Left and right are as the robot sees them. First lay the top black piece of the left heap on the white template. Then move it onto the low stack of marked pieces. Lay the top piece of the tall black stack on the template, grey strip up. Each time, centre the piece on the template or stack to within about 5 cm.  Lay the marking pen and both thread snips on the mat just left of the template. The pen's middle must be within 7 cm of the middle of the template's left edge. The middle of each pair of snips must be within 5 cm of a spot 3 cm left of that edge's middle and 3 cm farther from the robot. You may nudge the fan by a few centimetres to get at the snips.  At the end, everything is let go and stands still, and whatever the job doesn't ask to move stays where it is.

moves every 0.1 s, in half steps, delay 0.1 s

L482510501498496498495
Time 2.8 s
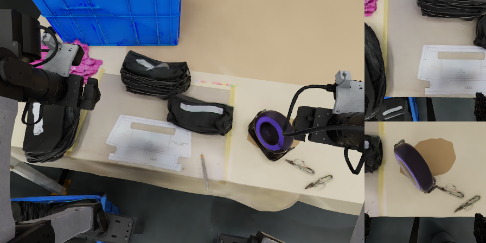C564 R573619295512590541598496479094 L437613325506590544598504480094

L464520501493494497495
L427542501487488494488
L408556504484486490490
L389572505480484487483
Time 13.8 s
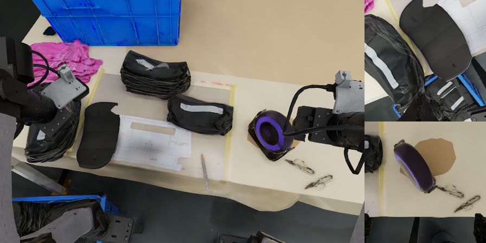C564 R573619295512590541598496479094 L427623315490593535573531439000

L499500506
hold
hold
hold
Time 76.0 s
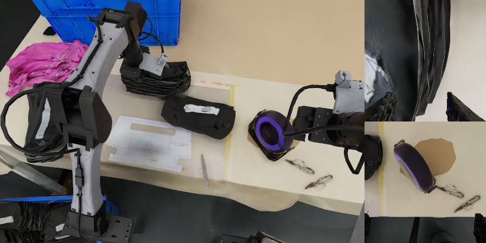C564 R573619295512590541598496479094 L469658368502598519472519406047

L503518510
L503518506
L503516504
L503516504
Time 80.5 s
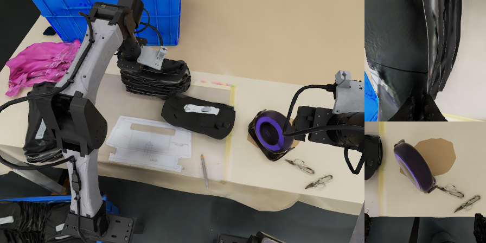C564 R573619295512590541598496479094 L469645369505595531473531409009

L500410474525498494492
L499430468519498495492
L499444470514498496492
L501450467508498497492
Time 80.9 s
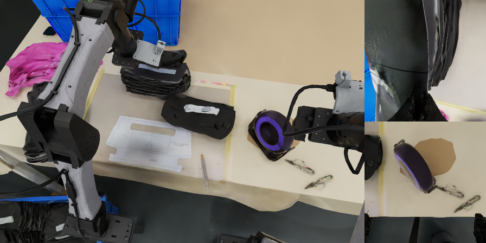C564 R573619295512590541598496479094 L470634364508592538473538412009

L502458457502496498492
L502462443496496499492
L503464425494496499492
L503470413494496499492
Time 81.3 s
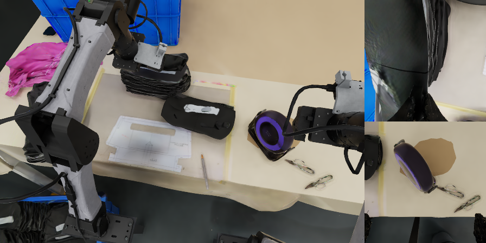C564 R573619295512590541598496479094 L471633360507594534474535410009

L499496387486496502492
L497518371478496503492
L488544378471494506492
L482560392469494509492
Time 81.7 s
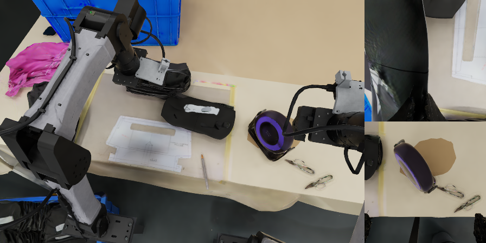C564 R573619295512590541598496479094 L472636344506597524473524407009

L481570414471494510492
L483572426475496510492
L484562436485498506492
L485552440494498503492
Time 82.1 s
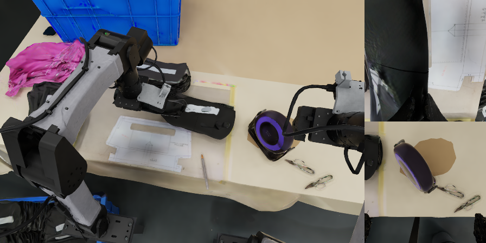C564 R573619295512590541598496479094 L470651330498600503474502404009

L487544439
L488542435512498496492
L489548439514498496492
L490554445516498496492
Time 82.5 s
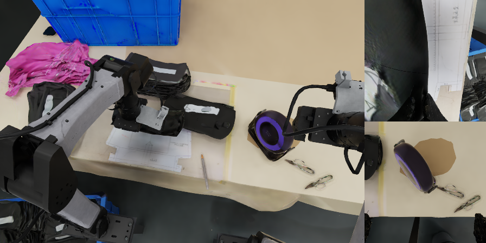C564 R573619295512590541598496479094 L467661317496600496474495404009

L493562456515498494492
L494566462515498494492
L496564474515498494492
L499562482515498494492
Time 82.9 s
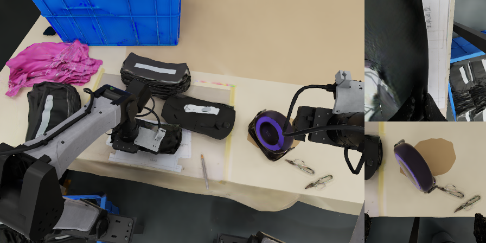C564 R573619295512590541598496479094 L465672307496600496474495404009

L503556491516498496492
L503552493516500496492
L504534501516500496492
L501518508514500496492
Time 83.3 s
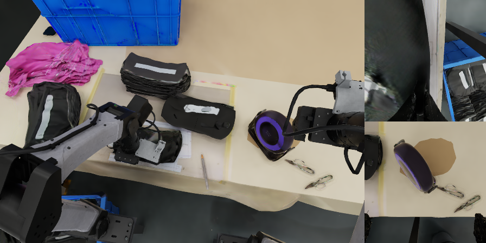C564 R573619295512590541598496479094 L465682303496600497474496404009

L500502512514498496538
L499500508510498497538
L496500503508498499526
L494500501508498499500
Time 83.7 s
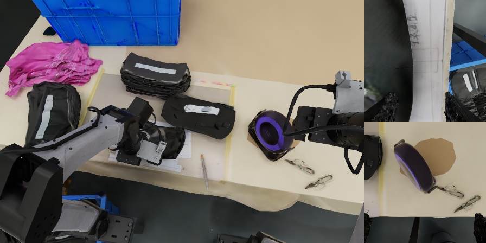C564 R573619295512590541598496479094 L466683304498600500474499403045

L494498499506498499500
L496496501
L496498503
hold
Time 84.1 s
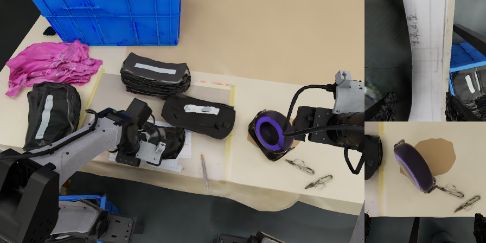C564 R573619295512590541598496479094 L466683304499600503474502403045

hold
hold
hold
hold
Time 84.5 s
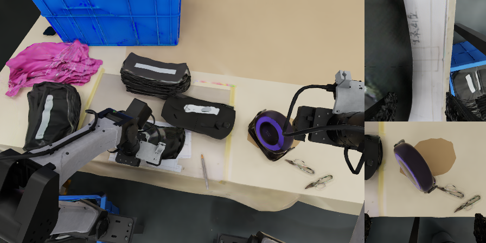C564 R573619295512590541598496479094 L465683304498600503474502403045

hold
hold
hold
R486514498498498500500 L500478500
R469526497498496500500 L500458500
